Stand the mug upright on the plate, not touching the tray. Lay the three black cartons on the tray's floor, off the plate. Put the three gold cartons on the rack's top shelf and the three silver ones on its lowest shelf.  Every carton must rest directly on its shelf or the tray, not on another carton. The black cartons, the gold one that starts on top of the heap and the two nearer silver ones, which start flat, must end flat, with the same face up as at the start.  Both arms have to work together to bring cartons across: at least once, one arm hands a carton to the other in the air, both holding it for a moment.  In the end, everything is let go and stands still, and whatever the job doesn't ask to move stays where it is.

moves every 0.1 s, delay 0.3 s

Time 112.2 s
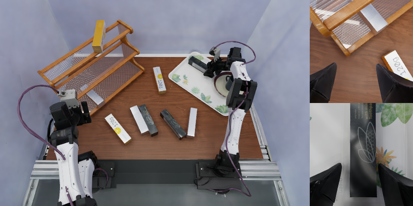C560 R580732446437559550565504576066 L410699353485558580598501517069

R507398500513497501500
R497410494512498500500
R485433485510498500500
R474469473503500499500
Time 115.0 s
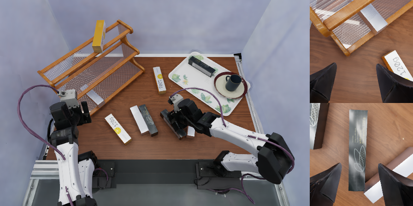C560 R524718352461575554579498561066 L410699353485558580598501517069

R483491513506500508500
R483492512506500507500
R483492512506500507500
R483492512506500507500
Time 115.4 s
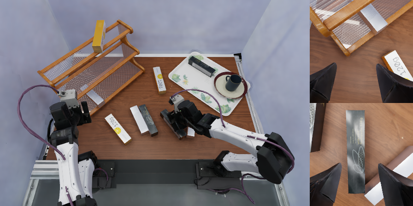C560 R525718352462573556581498558066 L410699353485558580598501517069

R483492512506500507500
R483492512506500507500
R483492512506500507500
R484492511505500507500
R487492510505500506500
R490492508505500506500
R491492507504500505500
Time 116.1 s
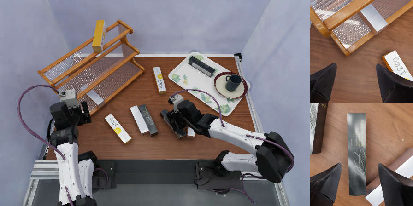C560 R523718353461572557581498558066 L410699353485558580598501517069

R492493506504500504500
R493493506503500504500
R493493506503500504500
R494494506503500504500
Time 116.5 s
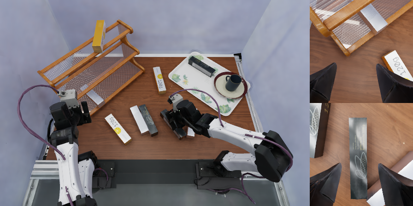C560 R522718354460571558582499558066 L410699353485558580598501517069

R494493506503500504500
R494494506503500504500
R494494506503500504500
R494493506503500504500
R494493506503500504500
R494493506503500504500
R494494506503500504500
R493502507504500503500
R492510508503500503500
R492522508503499502500
R492530508
R491528509503499502500
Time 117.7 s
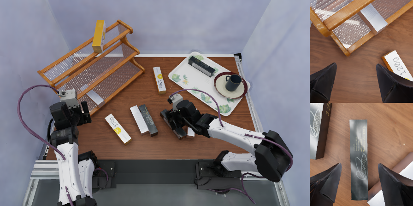C560 R521718354459570559582500558066 L410699353485558580598501517069

R490522511504499503500
R489513513506499504500
R489508512506499505500
R491504511506499505500
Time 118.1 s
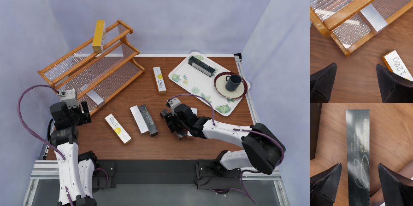C560 R521729354461573556582499558066 L410699353485558580598501517069

R492501509505499504500
R494498508504499503500
R495496507504499503500
R496496506503499502500
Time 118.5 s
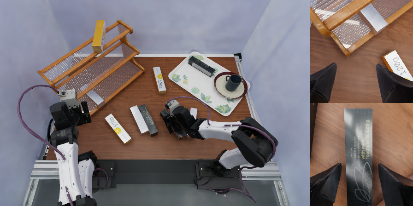C560 R520734356460572557582499558066 L410699353485558580598501517069

R497496505503499502500
R497497504503499501500
R497497504503499501500
R498497504502499501500
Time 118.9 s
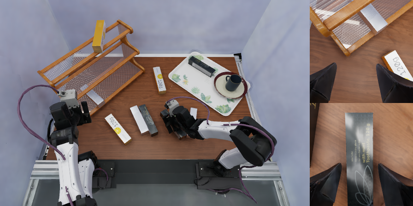C560 R519734356459570558582499558066 L410699353485558580598501517069

R498497504
R498497504
R498497503
R498498504
R498498504
R498497504
R498497503
R498497504
R498497504
R498497504
R497497503502499501500
R497497503502499501500
R498497503
R498497504
R498497504
R498497503
R497497503
R497497503
R497497503502499501460
R498497504502499501460
R498497504502499501460
R498497504502499502464
R497497503502499502464
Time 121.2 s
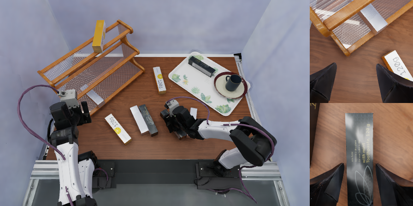C560 R519734357459570559582499558048 L410699353485558580598501517069

R497497503502499502464
R493485507504499503490
R490473513505500504490
R490453513506500505490
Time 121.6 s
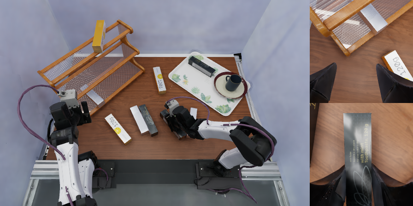C560 R519734357459570559582499558038 L410699353485558580598501517069

R490433513506500505490
R486414519505496506490
R485406524502492505490
R487431541498489502490
R492461551494487498490
R506490560493487496490
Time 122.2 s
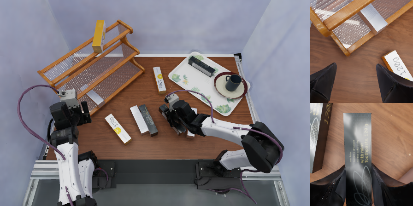C560 R516719360457567560581500558038 L410699353485558580598501517069

R517503562493487495490
R527498562497486498490
R529487566502486501490
R530482567505485503490
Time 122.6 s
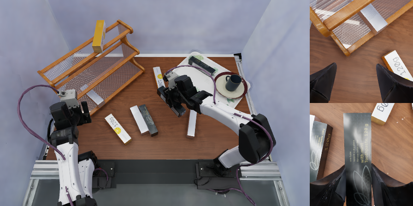C560 R516707378455570556579502561038 L410699353485558580598501517069

R531485566506485504490
R533488563506484504490
R534490562506485504490
R534490561507485505490
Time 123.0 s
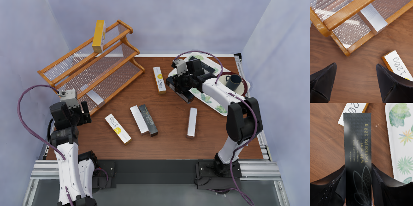C560 R529710400455574551577503564038 L410699353485558580598501517069

R534490561507485505490
R533493558508485506490
R533495556507485506490
R526502544506486506490
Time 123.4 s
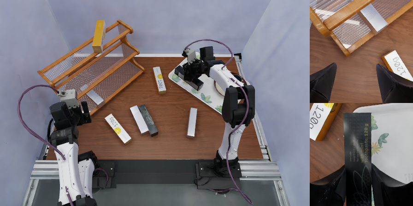C560 R544712420451572549573502569038 L410699353485558580598501517069

R519507534505487506490
R506515517505489506490
R496519509505491505490
R491514505506492505490
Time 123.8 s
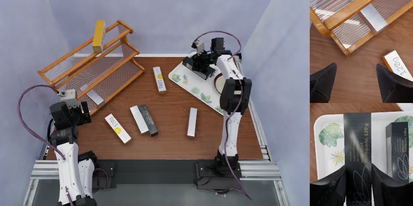C560 R557716440447569550568500573038 L410699353485558580598501517069

R490510506508493505490
R491508507508494505490
R492506507507495504490
R492503507506495504490
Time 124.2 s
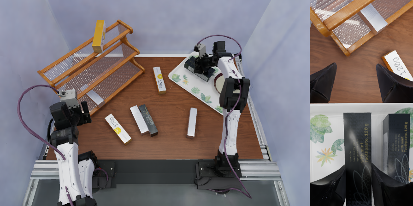C560 R560724442445569547566502575038 L410699353485558580598501517069

R492501508506495504490
R492501506506495504490
R492502504505495504490
R495504499501498501490
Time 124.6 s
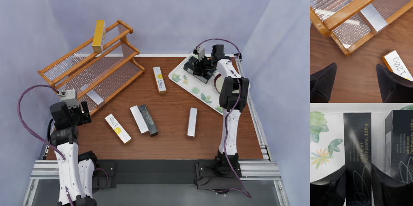C560 R560729442444568548565500576038 L410699353485558580598501517069

R498505496499501497490
R499502497
R498500498
R497498497
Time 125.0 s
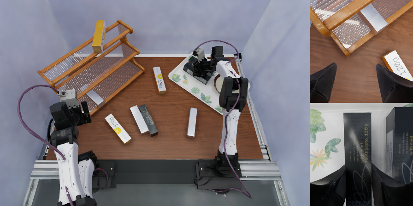C560 R560732442444568548565500576038 L410699353485558580598501517069

R497498497
R497498497
R497498497
R497498497
R498498497
R498498497
R498498497
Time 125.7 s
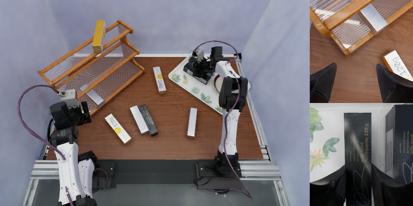C560 R560733442446569548566499575038 L410699353485558580598501517069

R498498497
R498498497
R498498497
R498498497
R498498497
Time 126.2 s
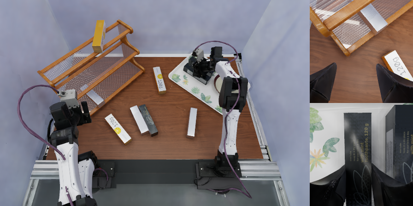C560 R560733442446569549566498575038 L410699353485558580598501517069

R498498497
R498498497
R498498497
R498498498
R499498498
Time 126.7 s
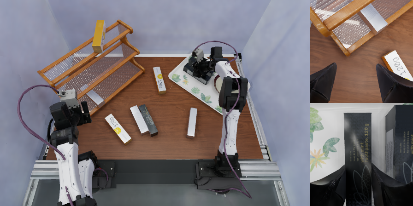C560 R560733442447569549566498575038 L410699353485558580598501517069

R499498498
R499498499
R499498498
R499498498
R499498498
R498498499499499502530
R497497499499498502530
R497494499500498502529
R498489503502498502500
R501480506504499502500
R503471506504499502500
R504452507506499502500
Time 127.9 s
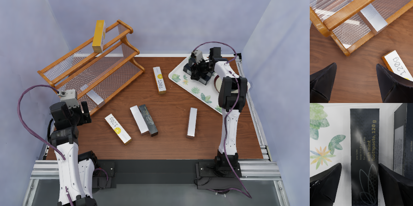C560 R559734439447572545565501576067 L410699353485558580598501517069

R506435507507499502500
R507412506509499502500
R509397504510499502500
R498409491510502502500
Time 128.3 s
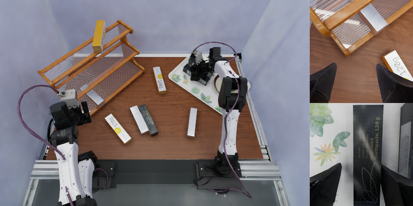C560 R559733437447574542565505576067 L410699353485558580598501517069

R487429477508505502500
R480459460505508500500
R476475461506512498500
R468484463508512498500
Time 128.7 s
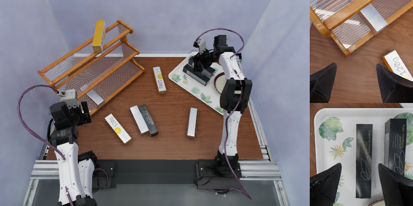C560 R558710435447571545565501576067 L410699353485558580598501517069

R464486465510513500500
R463485466511514502500
R462484465512515504500
R461483465513515505500
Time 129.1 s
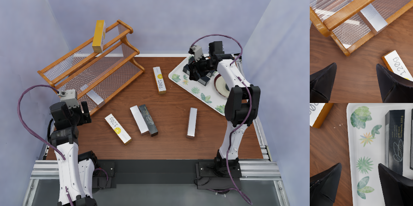C560 R550706417451575544569502573067 L410699353485558580598501517069

R461485464512516506500
R461488462511516506500
R462491461510516506500
R462494459509517506500
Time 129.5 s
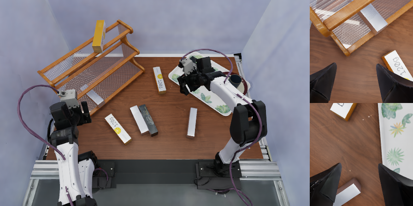C560 R535707393455575549574500568067 L410699353485558580598501517069

R463495458508518506500
R464497457507519507500
R464498456506520507500
R465500455506521507500
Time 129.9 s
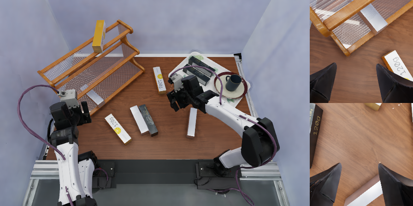C560 R522708371458574553577499564067 L410699353485558580598501517069

R464502454505522507500
R470505458505522506500
R475508463504522505500
R482513476503520503500
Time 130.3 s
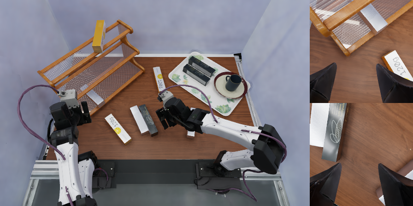C560 R510710349460572556581498559067 L410699353485558580598501517069

R485516486503517502500
R488511500504515504500
R489507509504512505500
R491502513504510505500
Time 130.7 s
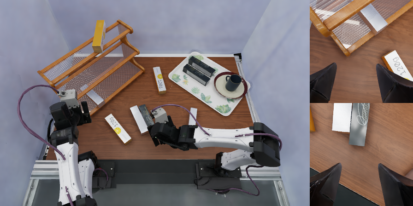C560 R503714332465572560585498552067 L410699353485558580598501517069

R491500513504508504500
R491500513504506504500
R491500512504505504500
R491500512504505503500
